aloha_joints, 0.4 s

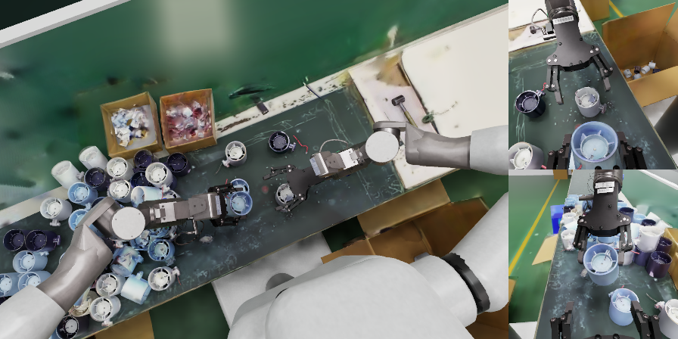R joints 70 73 -115 -116 47 -19 26, 267 -55 147, 6 94 -35, 100 -6 1, 70. L joints -90 61 121 -115 -46 -9 -37, 274 33 160, -16 -83 -54, -96 27 -12, 56. Camera 152 48 983, 21 -9 -97, -40 -91 0
[-1.574, 1.067, 2.115, -2.003, -0.809, -0.148, -0.647, 0.79, 1.226, 1.282, -2.000, -2.027, 0.828, -0.326, 0.455, 0.99]

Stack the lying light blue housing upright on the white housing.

[-1.515, 1.090, 2.119, -2.008, -0.864, -0.199, -0.588, 0.58, 1.203, 1.263, -2.004, -2.006, 0.833, -0.377, 0.445, 0.99]
